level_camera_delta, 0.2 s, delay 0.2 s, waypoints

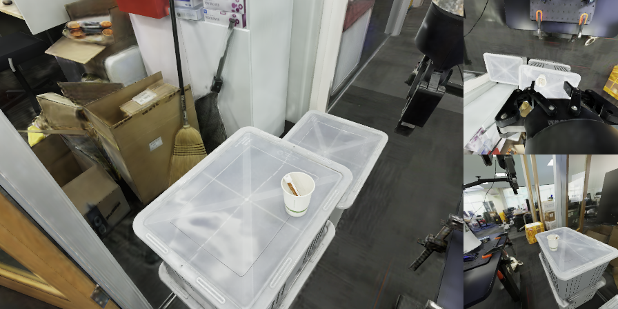R 252 278 357, 1 99 15, -53 13 -84, 76. Camera 711, -5 69 72, 100 7 0

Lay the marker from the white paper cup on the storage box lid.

R487531523501502504499
